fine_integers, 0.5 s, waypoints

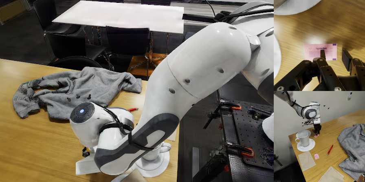R 674 206 19, -1 0 -100, 93 36 -1, 36. Camera 477 406 696, 16 -67 -73, -97 -23 -1
67438,20598,1873,-17743,-25805,42,3598

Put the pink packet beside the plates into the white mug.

67637,20799,1458,-17884,-25673,69,3559
